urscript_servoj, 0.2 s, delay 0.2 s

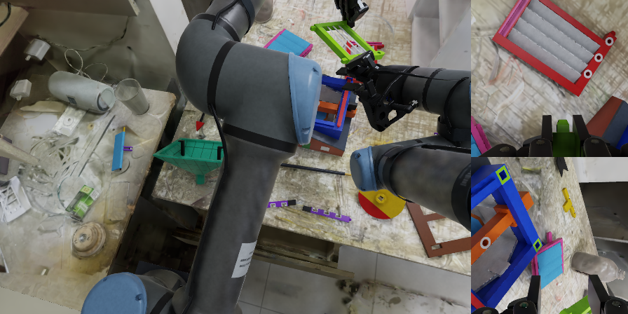R joints -69 -112 -129 19 115 -113, 564 -60 282, 48 65 -59, 33 49 80, 36. L joints -99 -152 -35 -82 80 41, 826 -59 198, -2 -18 -98, -78 -61 13, 17. Camera 91 7 885, 36 21 -91, 23 -96 -13
servoj([-1.2016, -1.9501, -2.2490, 0.3369, 2.0105, -1.9680]) # right
rq_move(149) # right
servoj([-1.7331, -2.6585, -0.6036, -1.4327, 1.3935, 0.7153]) # left
rq_move(206) # left

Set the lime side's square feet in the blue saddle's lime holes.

servoj([-1.1911, -1.9507, -2.2466, 0.3386, 2.0038, -1.9612]) # right
rq_move(151) # right
servoj([-1.7188, -2.6451, -0.5692, -1.5400, 1.3455, 0.8544]) # left
rq_move(255) # left
